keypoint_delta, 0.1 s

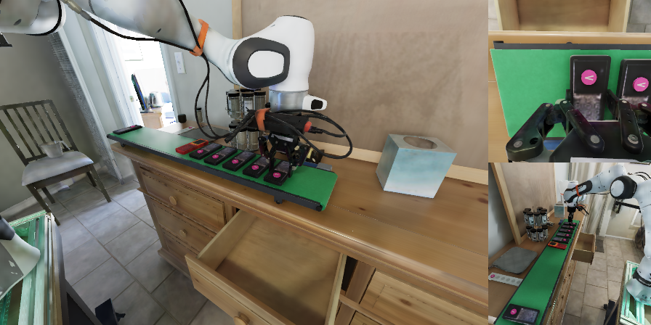R 94 277 464, -2 100 -1, -84 -2 54, 53. Camera 335, -2 47 88, 100 4 0

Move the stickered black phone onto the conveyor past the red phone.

R503504502475498521534501483
